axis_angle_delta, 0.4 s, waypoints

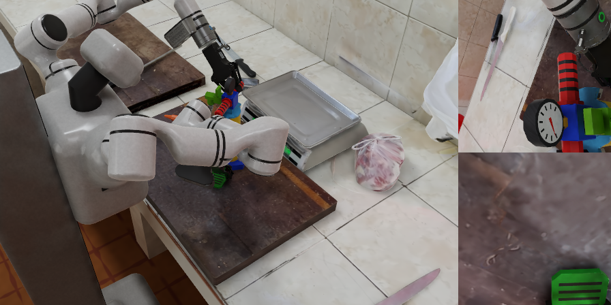R 297 -47 51, 35 21 -91, -52 85 0, 49. L 395 13 262, 12 -72 -68, -36 61 -71, 20. Camera -221 -833 1010, 42 60 -68, 82 -58 0

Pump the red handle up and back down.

right position: 0.0 0.0 0.0; rotation: 0.75 -0.60 0.27 0.1; gripper: 3.6
left position: 0.0 0.0 1.7; rotation: 0.51 -0.37 -0.78 0.1; gripper: 0.6
